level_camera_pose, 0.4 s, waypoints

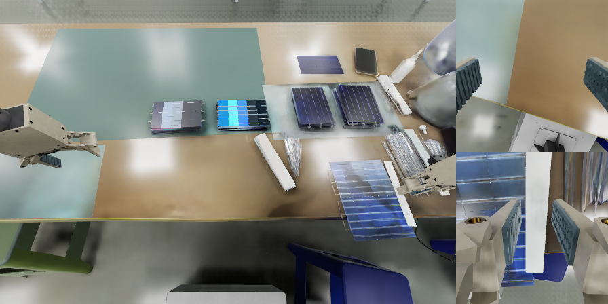R 481 505 155, 0 100 0, 100 0 -2, 25. L -337 408 199, -6 98 16, 94 0 34, 76. Base. Head 0 62. Camera 542, 0 88 47, 100 -1 0
R620626289500600500600500498025 L416602300494598516594500534076 B500500500 E500500

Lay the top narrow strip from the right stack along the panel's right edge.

R620627289500600500600500498026 L416602300494598516594500533076
